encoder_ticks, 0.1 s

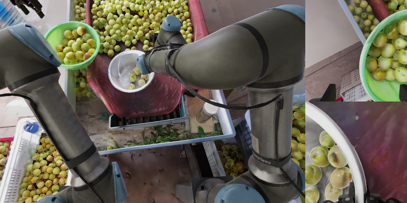R joints -67 -133 -97 -37 104 19, 631 -54 80, -2 24 -97, 8 -97 -24, 13. L joints -64 -145 -31 -100 87 52, 794 468 315, -6 -12 -99, -43 -89 13, 88. Camera 79 -21 915, 40 -2 -92, -6 -100 0
1285,539,944,1626,3236,2260,13,1319,400,1691,909,3036,2640,88

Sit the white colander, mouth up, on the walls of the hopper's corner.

1286,583,947,1582,3236,2261,0,1319,400,1691,909,3036,2640,87
